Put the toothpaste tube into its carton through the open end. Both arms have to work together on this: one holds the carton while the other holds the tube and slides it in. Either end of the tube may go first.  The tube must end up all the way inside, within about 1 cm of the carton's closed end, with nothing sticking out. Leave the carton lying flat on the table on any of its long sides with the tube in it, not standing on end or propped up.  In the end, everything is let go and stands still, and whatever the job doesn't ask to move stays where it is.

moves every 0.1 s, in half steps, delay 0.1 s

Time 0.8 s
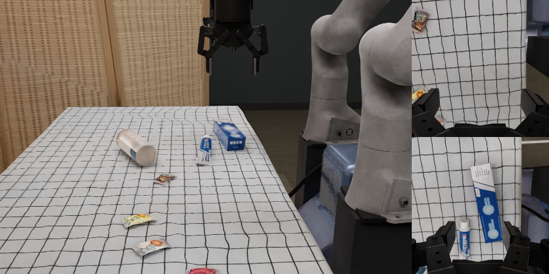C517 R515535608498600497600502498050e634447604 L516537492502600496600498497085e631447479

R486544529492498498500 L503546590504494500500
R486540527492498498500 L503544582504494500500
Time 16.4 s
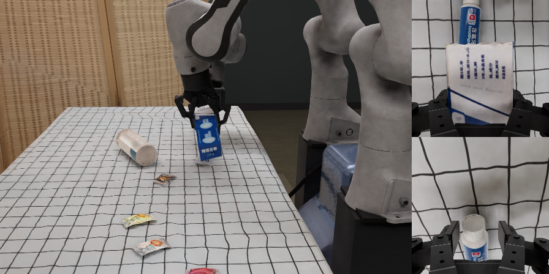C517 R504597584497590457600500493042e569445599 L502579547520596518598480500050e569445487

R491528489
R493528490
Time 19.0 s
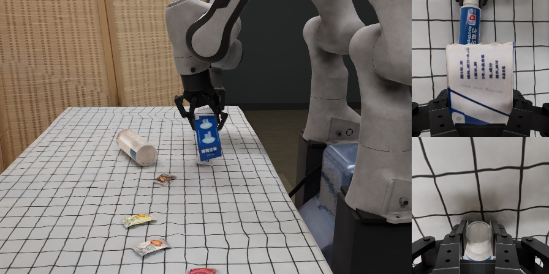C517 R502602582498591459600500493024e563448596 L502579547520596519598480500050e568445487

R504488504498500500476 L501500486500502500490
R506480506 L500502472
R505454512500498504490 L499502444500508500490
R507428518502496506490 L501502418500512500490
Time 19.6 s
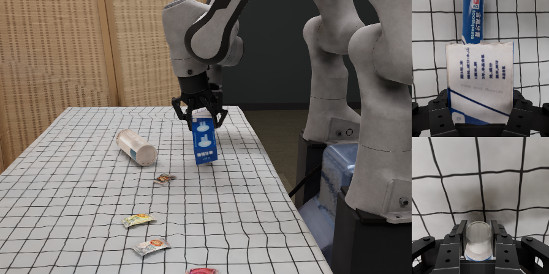C517 R502598584497591460600502496024e567446598 L500580542520596519598480497050e568445485

R513406519505500514490 L515492419496512498490
R515406519507500516490 L518490437496510500490
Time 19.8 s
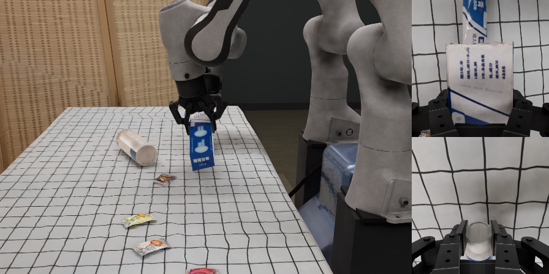C517 R501591586494592460600506497024e574443601 L499581535521596519598480495050e569445484

R515412517507498516490 L521488453496508500490
R515422515507498514490 L522488463496506500490
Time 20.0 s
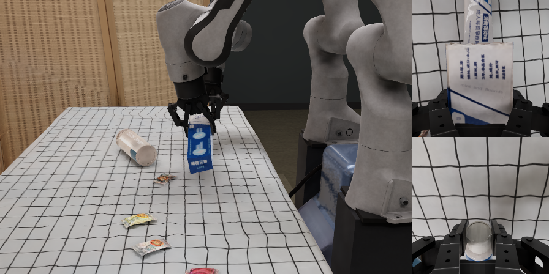C517 R501585587490592461599510499024e582441603 L499581532521596518598480493050e570444484

R511428511507500512490 L522488471
R510436507505502510490 L519490475
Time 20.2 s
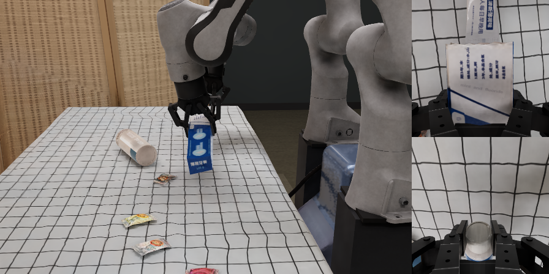C517 R502580588488592462599514500024e589440605 L499581530521596518598480492050e570444484

R508446502506502508490 L519490479
R508454500506502508490 L517490479
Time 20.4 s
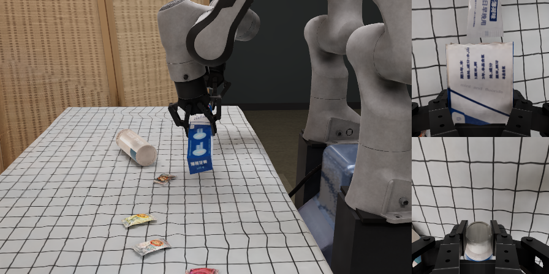C517 R502576589485592463599516501024e594440606 L499580530520596517598481492050e571444484

R508462498506502506490 L517490481
R508470498504502504490 L517490481
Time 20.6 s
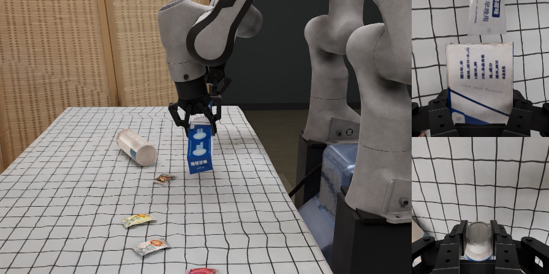C517 R502573589483592463598518501024e598439607 L500580530521596517598481492050e571444484

R506474498 L515492483
R506476496 L511494489
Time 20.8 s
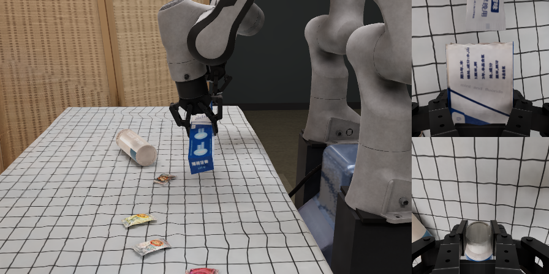C517 R502571589482591464598520502024e601440607 L501580529521596517598480492050e572444484

R506476496 L506496494
R506476494
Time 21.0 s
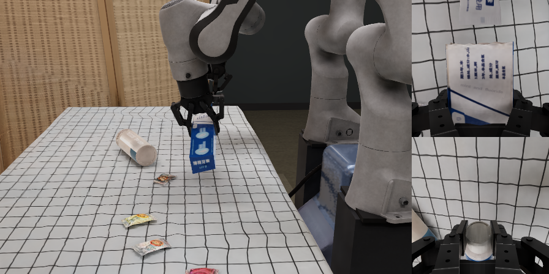C517 R502570589481591464598521502024e602440608 L501579527521596516598480491050e574443485

R506480494
R508486496 L500502504
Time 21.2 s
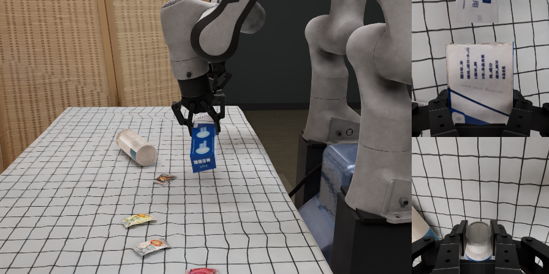C517 R501569588481592464598521502024e603440608 L502579527521596516598480491050e575443485

R508490496 L500504504
R508492498 L498504504
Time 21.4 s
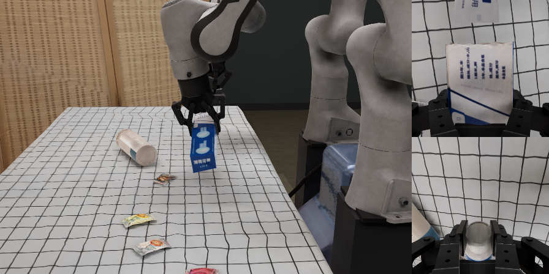C517 R501568588481591464598521502024e604440608 L502579527521596516598480491050e575443485

R508492498 L498502504
R508492498 L498502504
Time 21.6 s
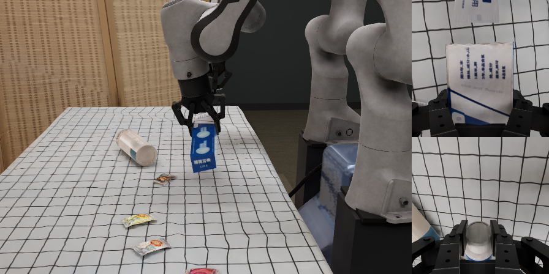C517 R501568588481592464598521502024e604440608 L502579527521596516598480491050e575443485

R506492496 L498502504
R506494498 L498502504
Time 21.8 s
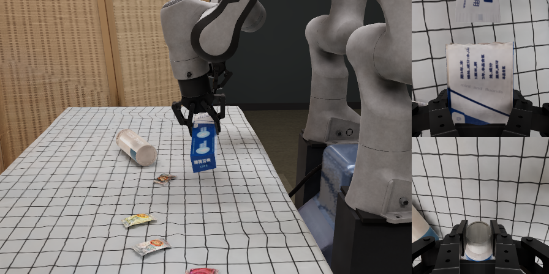C517 R502568588482592465598520501024e605440608 L502579527521596516598480491050e575443485

R504498498 L498502504
L498502504
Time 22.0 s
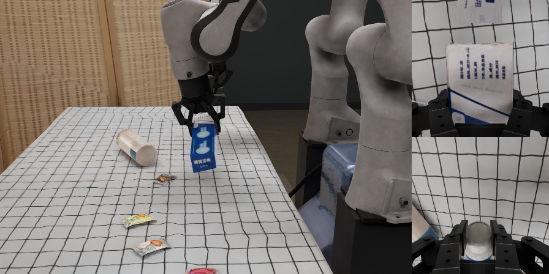C517 R502567588482592465598520501024e606440608 L502579527521596516598480491050e575443485

L498502504
L498502504
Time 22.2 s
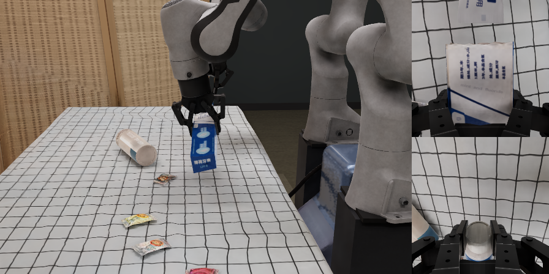C517 R503567588482592465598520501024e606440608 L502579527521596516598480491050e575443485

L498502504
L496500504
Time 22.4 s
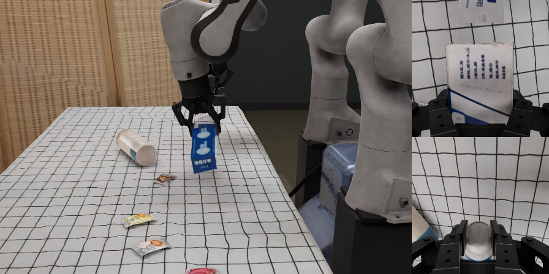C517 R503567588482592465598520501024e606440608 L502579527522596516597480491050e574443485

L496500504
L496498502
hold
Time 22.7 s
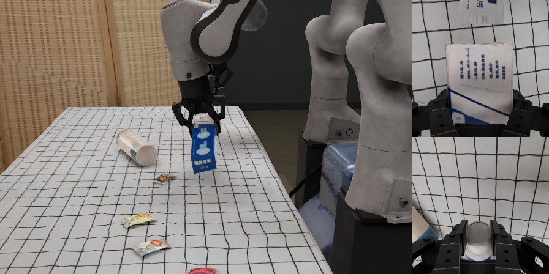C517 R503567588482592465598520501024e606440608 L502579527522596516597480491050e574443485

hold
hold
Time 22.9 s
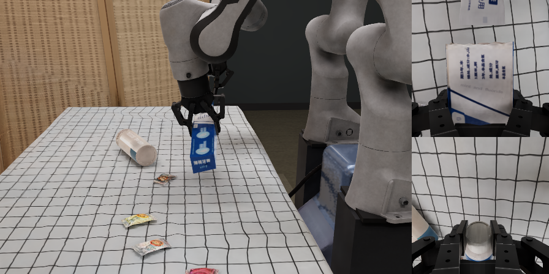C517 R503567588482592465598520501024e606440608 L502579527522596516598480491050e574443485

hold
R496506494
R497510486498502502490
R497512482
R495512478
R495512478
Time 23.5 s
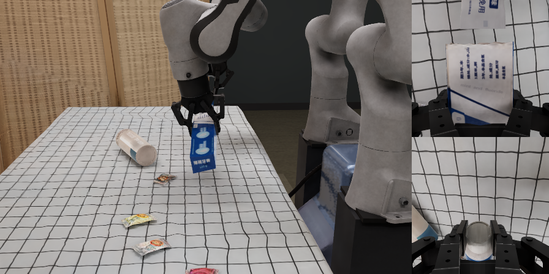C517 R503567587482592464598519500024e606440608 L502579527522596516598480491050e574443485

R493510480
R493510478
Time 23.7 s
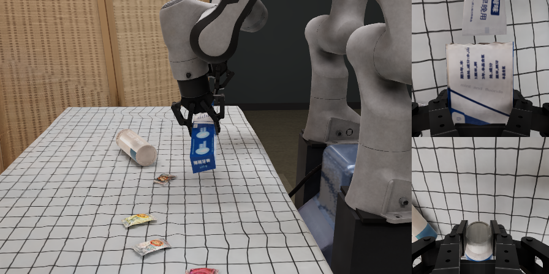C517 R503568585482592464598519500024e606440608 L502579527522596516598480491050e574443485

R493510478
R492512469
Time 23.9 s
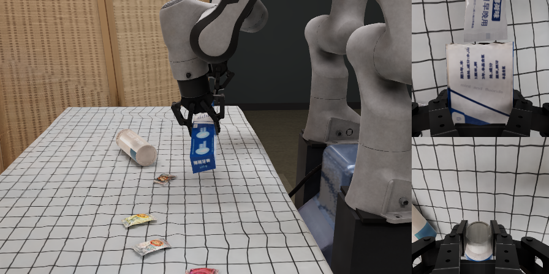C517 R503568584482591464598519501024e605440607 L502579527522596516598480491050e574443485

R492514463
R493516446
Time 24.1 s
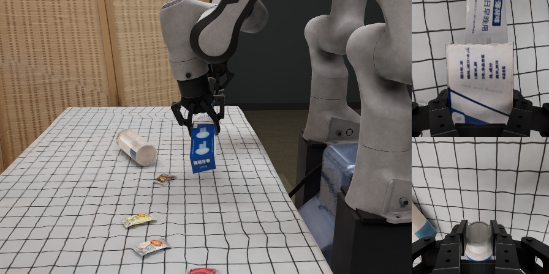C517 R503568583481591464598520500024e605440607 L501579527521596516598480491050e574443485

R494518426 L502500504
R496522402 L503500510
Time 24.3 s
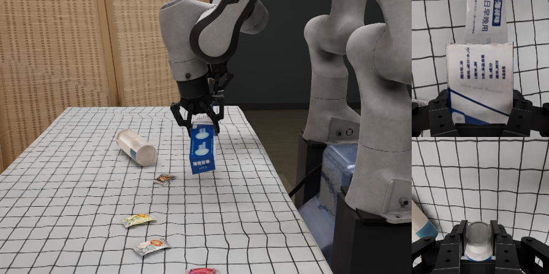C517 R502568581480591465598521500024e604440607 L501579526521596516598480492050e574443484

R497524380 L505498518
R500520392 L504494528
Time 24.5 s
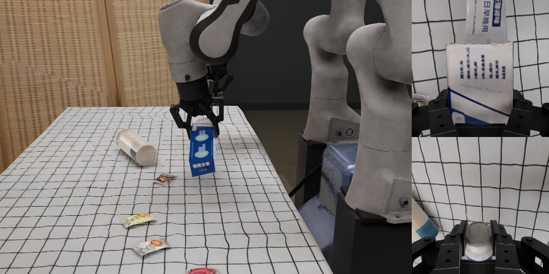C517 R502569579479591465597522500024e602440606 L501580523522596516598479492050e574443484

R499520376496500494490 L506492542
R500518362496500494490 L505488556
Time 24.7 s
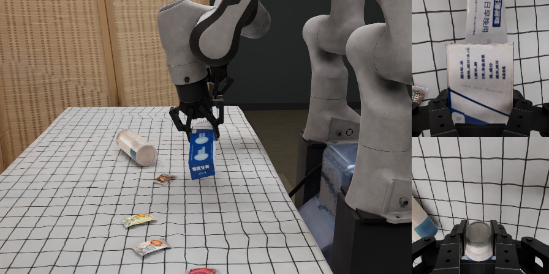C517 R501571576478592467597523500024e600439605 L501581520522596515597479492050e574443484

R500516366494498494490 L504486564
R500514358494498494490 L506486568
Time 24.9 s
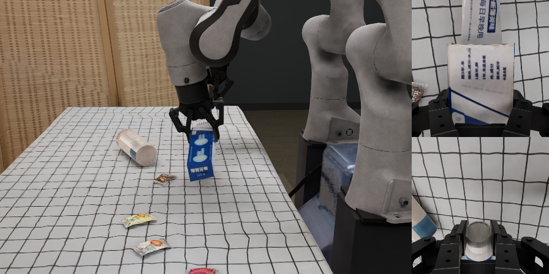C517 R502571570479592466597522500024e598439604 L501581520522596515597479491050e574443484

R494516397 L504490542
R490518433 L496496508
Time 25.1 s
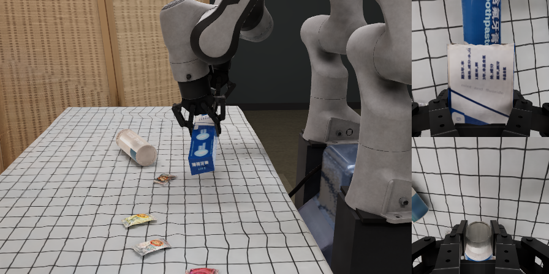C517 R503572559481592465598521501024e596439602 L502580528522596516597479489050e574443485

R487516453 L491500487
R488514459 L491502481
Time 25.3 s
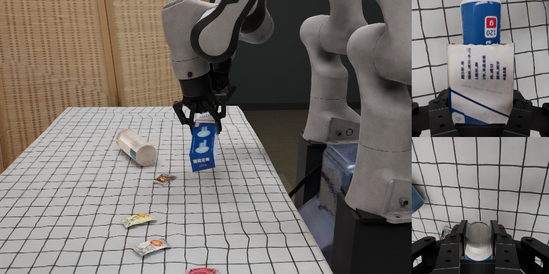C517 R503573555482592465598520501024e594440600 L503579530522596516597480490050e574443485

R490512465 L493502484
R492512467 L497502490
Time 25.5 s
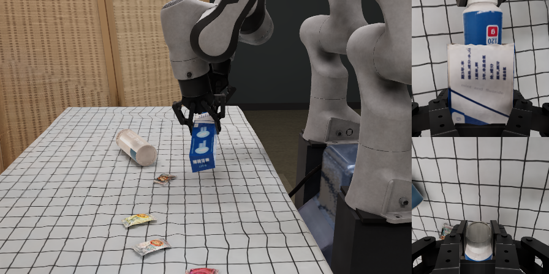C517 R502573552482592464598520501024e592440599 L502579528522596516597480491050e574443485

R492510469 L498502494
R494510470
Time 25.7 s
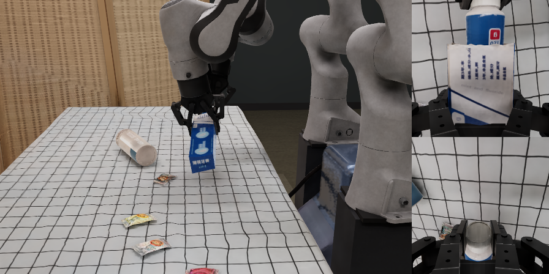C517 R502573551482592464598520501024e591440598 L501579527521596516598480492050e574443485

R494510470
R494510472
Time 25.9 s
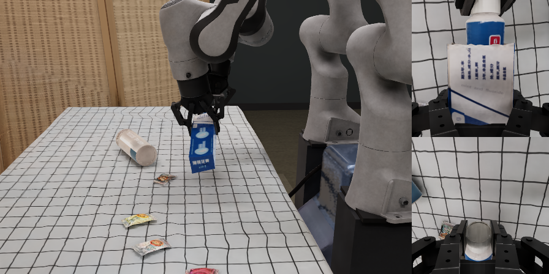C517 R502574549482592464598520501024e591440598 L501579527521596516598480492050e574443485

R493510478
R493508484
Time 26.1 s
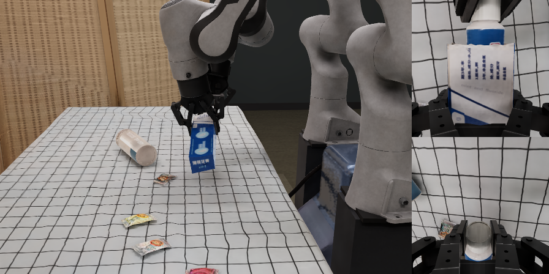C517 R502574548482592464598520501024e590440597 L501579527521596516598480492050e574443485

R495508488
R495506488
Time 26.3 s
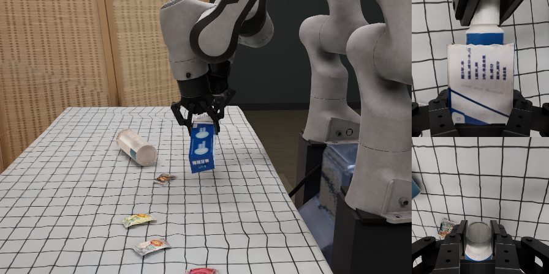C517 R502574548482592464598520501024e590440597 L501579527521596516598480492050e574443485

R495506488
R495506490
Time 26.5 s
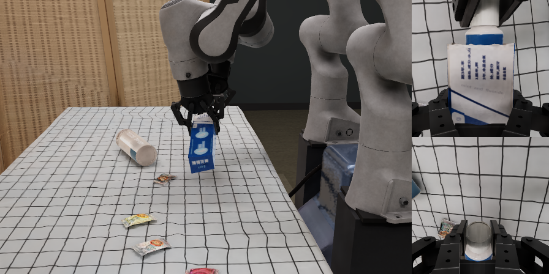C517 R502574547482592465598520500024e589440597 L501579527521596516598480491050e574443485

R494504494
R494502500
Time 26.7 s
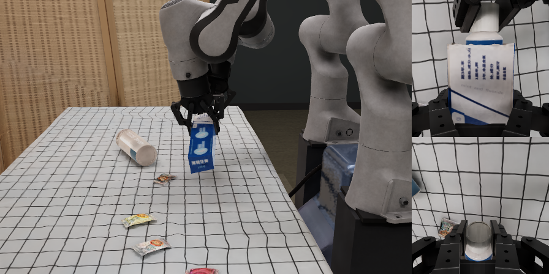C517 R502575546481592465598520500024e589440596 L501579527521596516598480491050e574443485

R496500502
R496498504
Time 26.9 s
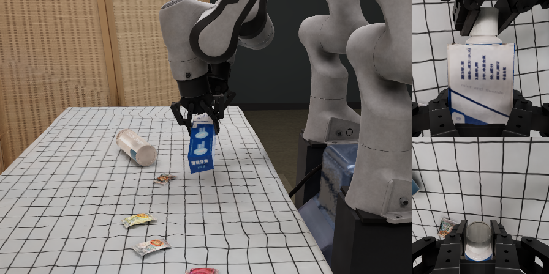C517 R502575546481592465598520500024e588441596 L501579527521596517598480491050e574443485

R498498504
R498498504
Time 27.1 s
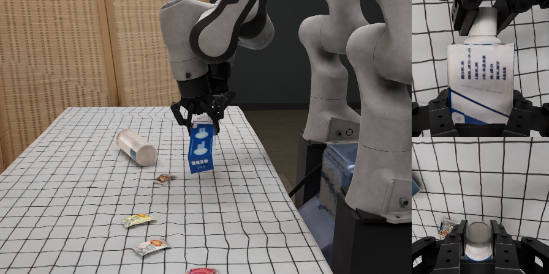C517 R501575546481592465598520500024e588441595 L501579527521596517598480491050e574443485

R498498504
hold
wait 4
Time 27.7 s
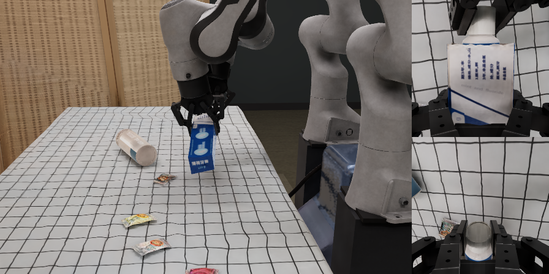C517 R501575546481592465598520500024e588441595 L501579527521596517598480491050e574443485

hold
hold
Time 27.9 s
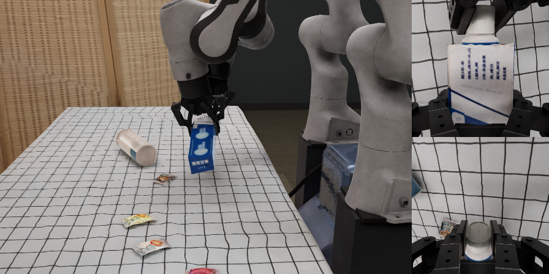C517 R501575546481592465598521500024e588441595 L501579527521596516598480491050e574443485

hold
hold
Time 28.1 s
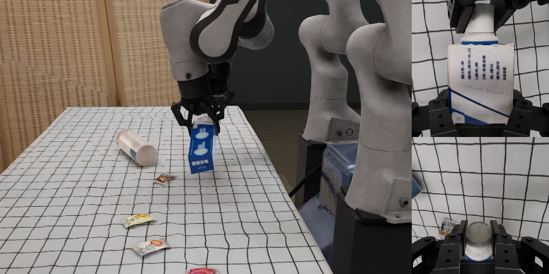C517 R501575546481592465598521500024e588441595 L501580527521596516598480491050e574443485

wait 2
R502498500498500500536
R502498500498500500536
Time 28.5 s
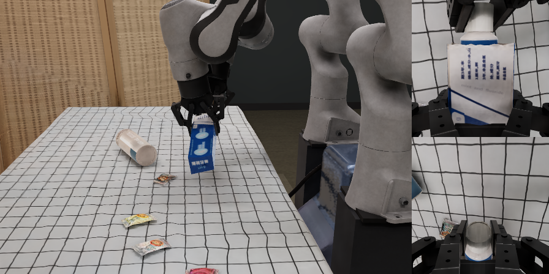C517 R501575546481592465598521500024e588441596 L501580527521596516598480491050e574443485

R502498500500500500536
R504500500500500498528
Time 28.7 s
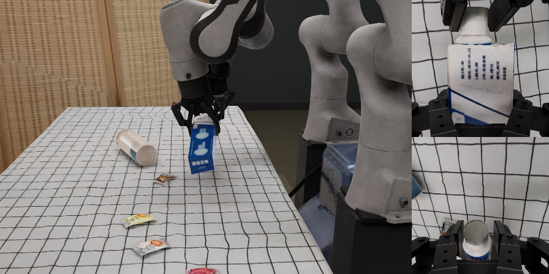C517 R501575546480591465598521500036e588441596 L502580527522596516597480491050e574443485

R506500508500500498519
R505498516498500498510
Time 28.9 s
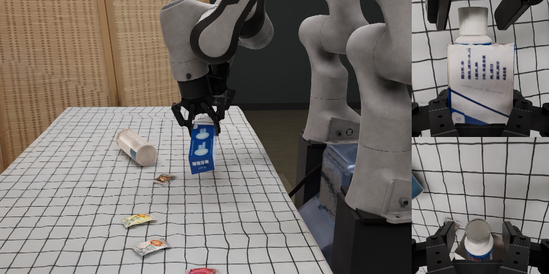C517 R500575546480591465598521499055e588441596 L502580527522596516597480491050e574443485

R508496541492498494500 L498492502510500505490
R511494561487498489500 L498486502518498507490
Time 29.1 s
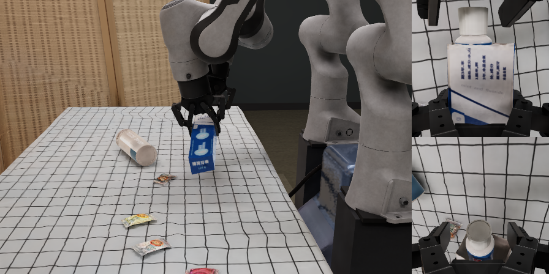C517 R500575547480591464598521499060e588441596 L502580527522596516597480491050e574443485

R513490583479498485500 L498472500531498510490
R515488595473500480500 L500460494539496512490
